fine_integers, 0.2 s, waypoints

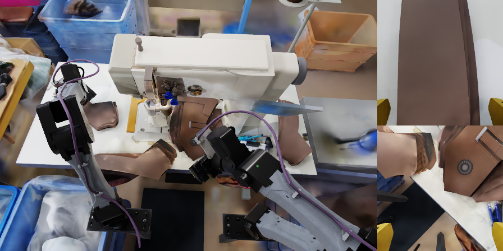R 178 -49 177, 41 40 -82, 71 -70 1, 89. L 445 488 46, 32 44 -84, 83 -56 2, 86. Camera -94 7 864, 49 1 -87, 5 -100 2
17824,-4900,17693,-25885,-10827,-8136,8863,44478,48825,4566,-24621,-13181,-7461,8572

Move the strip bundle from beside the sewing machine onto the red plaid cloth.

17936,-5104,17577,-25909,-10720,-8170,8882,44487,48810,4561,-24640,-13163,-7460,8556
